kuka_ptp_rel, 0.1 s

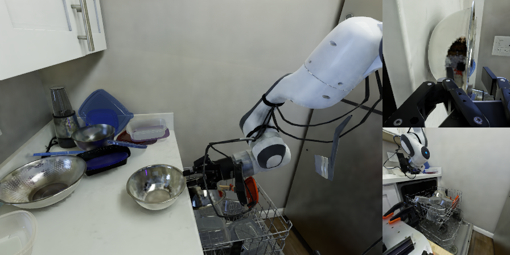R joints 43 11 -21 -143 116 115 -63, 438 378 81, 18 95 -26, 4 26 96, 44. Camera -93 526 531, 87 -26 -42, -28 -96 1

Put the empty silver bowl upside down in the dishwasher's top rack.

; hold
